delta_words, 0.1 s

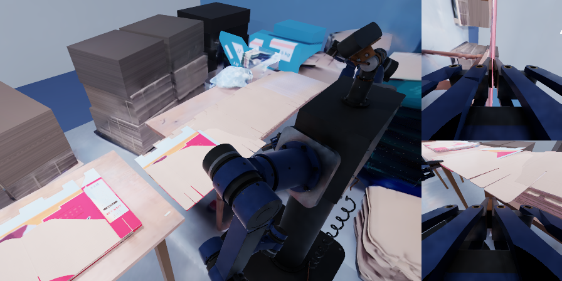R 281 846 931, -86 51 -1, -1 0 100, 0. L 38 861 713, -69 0 73, -8 -99 -7, 2. Camera 887, 0 65 76, 100 0 0

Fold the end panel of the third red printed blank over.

R left 13 up 42 away 1 ccw 1 L right 0 tipaway 0 close 2
